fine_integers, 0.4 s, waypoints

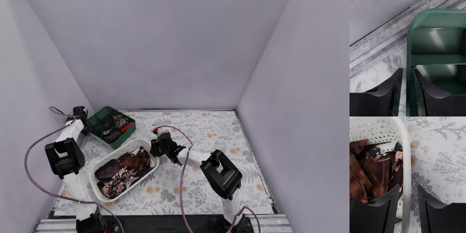R 370 83 71, 52 67 -53, 59 -73 -35, 27. L 519 529 65, 39 47 -79, 84 -53 10, 19. Camera -59 -36 854, 67 -2 -74, -2 -100 0
37032,8293,7125,-22549,-5637,-10106,2677,51935,52860,6498,-24139,-13801,-8879,1918

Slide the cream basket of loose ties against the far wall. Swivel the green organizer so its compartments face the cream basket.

36929,8373,7116,-22568,-5645,-10085,765,52029,52758,7016,-24136,-13837,-8997,0
